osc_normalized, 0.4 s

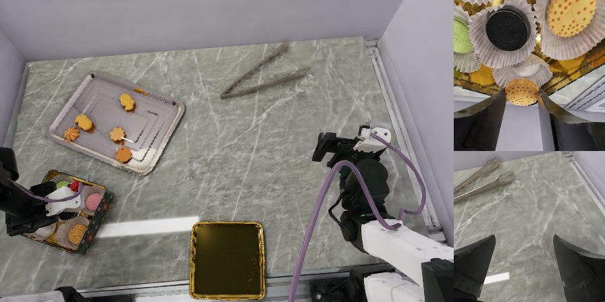R 344 -317 118, 97 -16 -18, -18 -98 -8, 83. L 217 435 62, -5 1 -100, -97 -23 4, 46. Camera 47 -30 790, 39 -1 -92, -7 -100 -2

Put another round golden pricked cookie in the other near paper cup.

[0.000, 0.000, 0.000, 0.000, 0.000, 0.000, -1.00, -0.007, 0.003, -0.078, -0.043, 0.082, 0.011, 1.00]
